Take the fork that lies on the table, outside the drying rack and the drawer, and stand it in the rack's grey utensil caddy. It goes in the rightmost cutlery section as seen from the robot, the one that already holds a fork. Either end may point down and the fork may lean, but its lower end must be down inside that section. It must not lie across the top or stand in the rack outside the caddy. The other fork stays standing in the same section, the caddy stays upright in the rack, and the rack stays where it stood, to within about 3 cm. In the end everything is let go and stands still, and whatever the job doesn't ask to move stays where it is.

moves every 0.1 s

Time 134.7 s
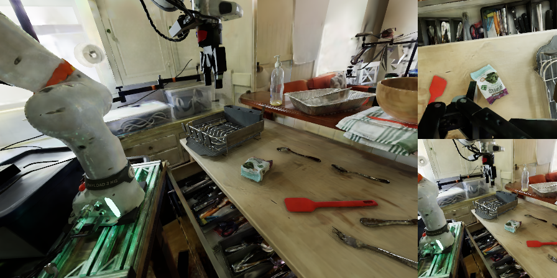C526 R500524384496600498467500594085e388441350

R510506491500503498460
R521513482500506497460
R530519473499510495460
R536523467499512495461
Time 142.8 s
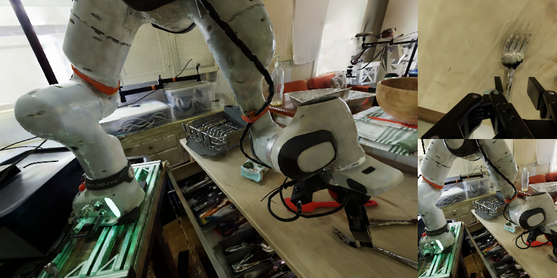C526 R581607313533592478554501584032e481471347

R509513492
R508512492
R508512492
R508512493
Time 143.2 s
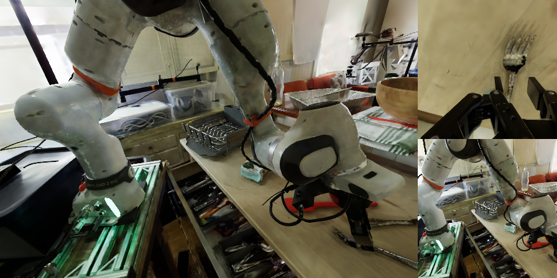C526 R582609312533592478554501584032e483473347

R508512493
R508512493
R508512493
R509512493
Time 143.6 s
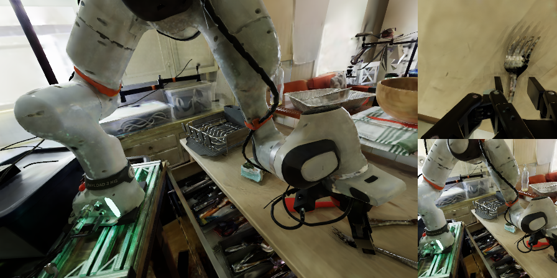C526 R582611312533592477554501584032e484475346

R509512493
R509512494
R508512494
R508512494
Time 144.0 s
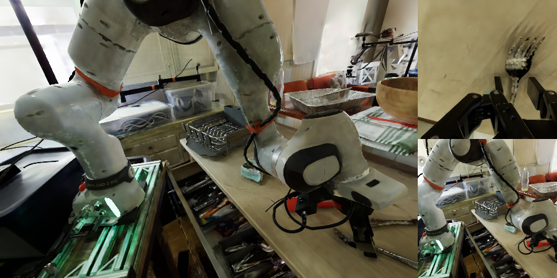C526 R583613311533591477554501584032e485476346

R508512494
R507514494
R506516494
R506518495
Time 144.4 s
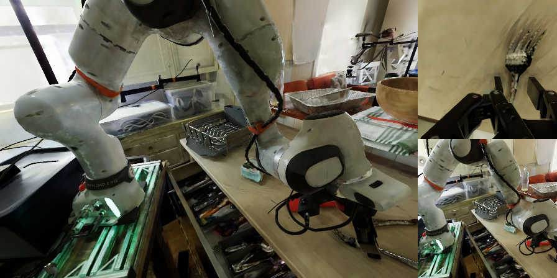C526 R585613310534591477554501584032e485477346

R500500500500500500500
R500500500
hold
hold
R499499500500500500468
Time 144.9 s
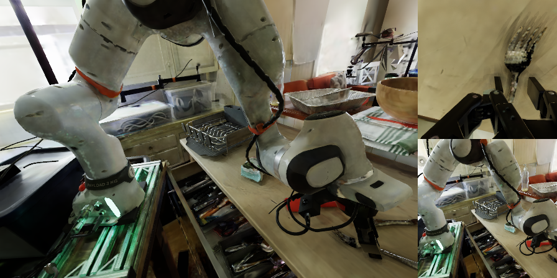C526 R585612310535591477554501584031e486477346

R499499500500500500468
R499499500500500500471
R498500500500500500481
R498500500500500501490
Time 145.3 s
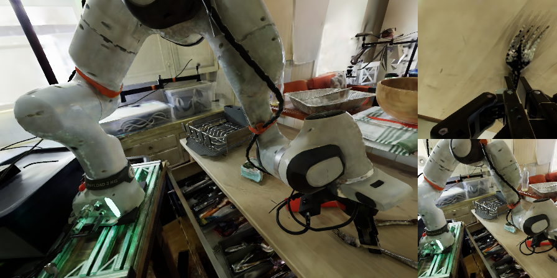C526 R585612310535591477554500584009e486477346

R498500499500500501491
R498500499500499501491
R498500499500499501491
R498500499
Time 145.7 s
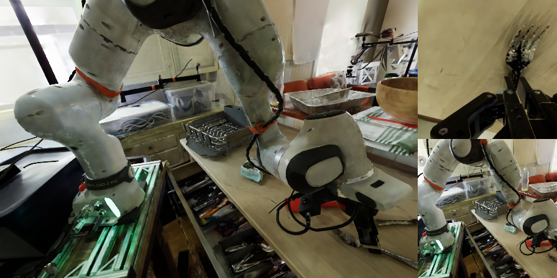C526 R585612310535591477554500584009e486477346

hold
hold
hold
hold
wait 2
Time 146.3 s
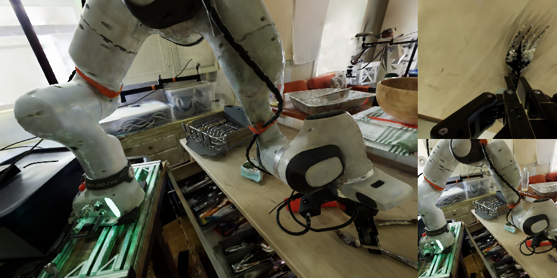C526 R585612310535591477554501584009e485477346

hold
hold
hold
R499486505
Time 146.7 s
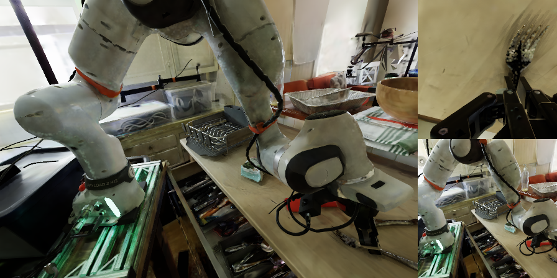C526 R585612310534591477554501584009e485477345

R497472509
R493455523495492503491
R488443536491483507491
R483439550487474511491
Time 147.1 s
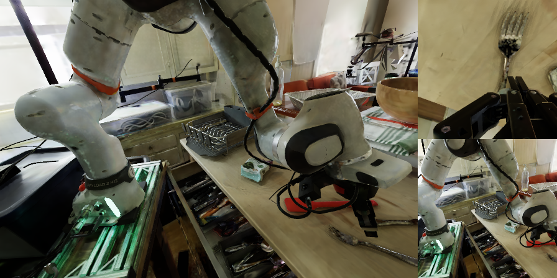C526 R584602317533592477545506589001e480469348

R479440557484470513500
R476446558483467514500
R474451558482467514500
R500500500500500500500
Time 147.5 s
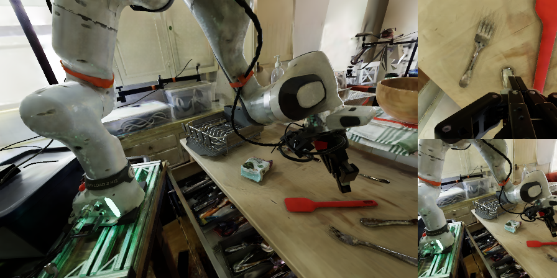C526 R578587335528592473515523596000e470458355

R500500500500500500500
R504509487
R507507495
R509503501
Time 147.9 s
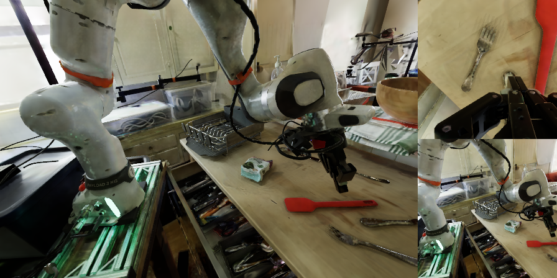C526 R577587333525593473516523596000e469456355

R510503502
R510503502
R511508491503505496532
R513514481506510494532
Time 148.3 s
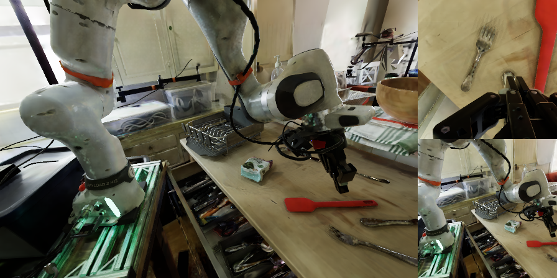C526 R577587333526593474516523596003e469457355

R514519471508516492529
R515522464510519491520
R516524466510519491511
R516523471510518492500
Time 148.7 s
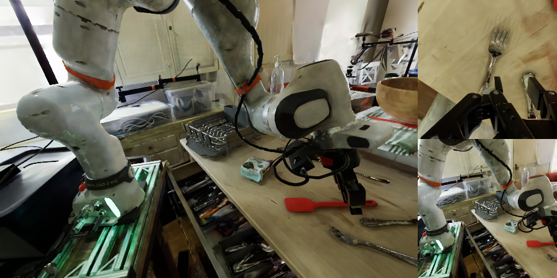C526 R578592324528593477532513594033e473460351

R516520479508515493500
R515518486506512494500
R514516491505510495500
R513514493504508496500
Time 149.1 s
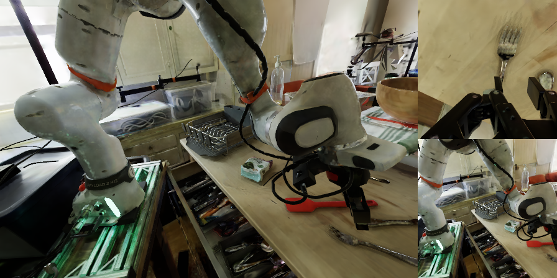C526 R579598318529594480542506590033e476464348

R513513494504507496500
R513511493503506496500
R512510493503506496500
R512510493503506496500
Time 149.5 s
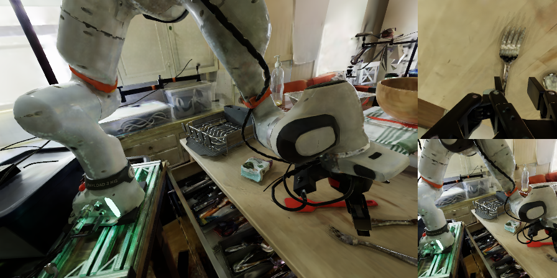C526 R579601316529594481546504589033e478466346

R511510494503506496500
R511508495502505497500
R511506497502504497500
R511503498501503497500
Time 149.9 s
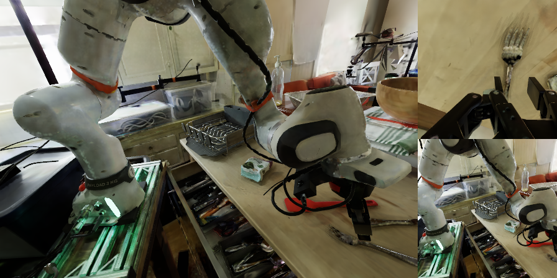C526 R580603315529594481548502588033e479467346

R510502499501503497500
R510501498501503497500
R509502498501503497500
R508502498501502498500
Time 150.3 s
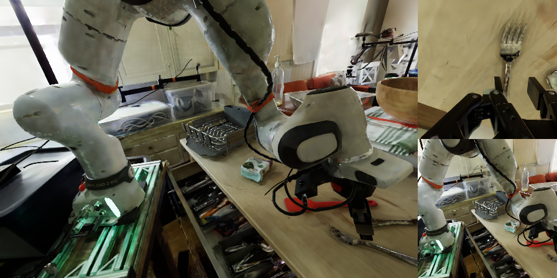C526 R581603315530593481550501587033e479468345

R505502499
R503501499
hold
hold
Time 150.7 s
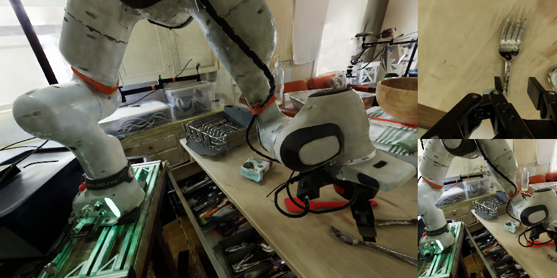C526 R582603315531593482550500586033e480469345

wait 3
R498502500
R498505499
R498506498
R498508498501500501500
R498509498
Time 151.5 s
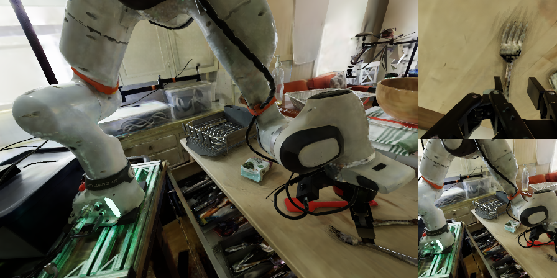C526 R582605314531594482551500586033e480470345

R499508498
R501508497
R502509497500500501500
R502508498
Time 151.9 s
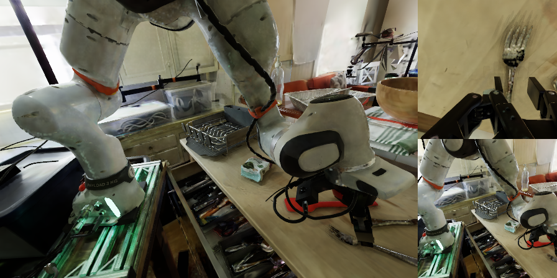C526 R581607314530594482552500586033e481471344

R503509498
R504509498
R503507498
R503507498
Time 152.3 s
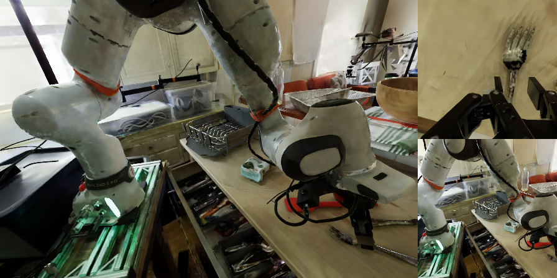C526 R582609313529594482552500585033e482472343

R503507498
R504508498
R504508498
R505509498
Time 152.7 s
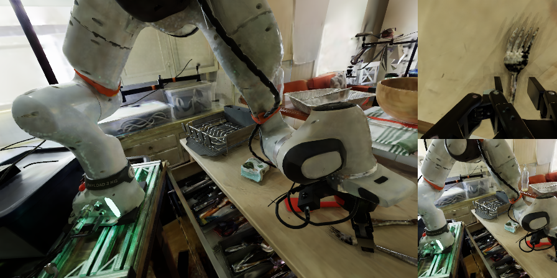C526 R582611313529594482552500585033e483474343

R505509497
R505508497
R504508497
R504508498
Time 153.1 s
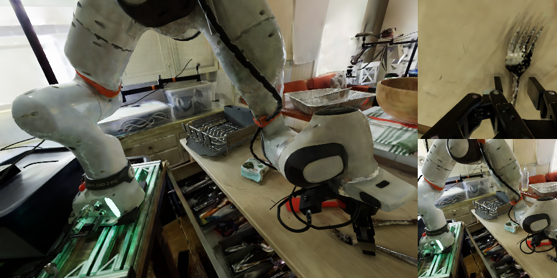C526 R583613313529594482552500585033e484476343

R504509498
R500500500500500500500
R500500500
hold
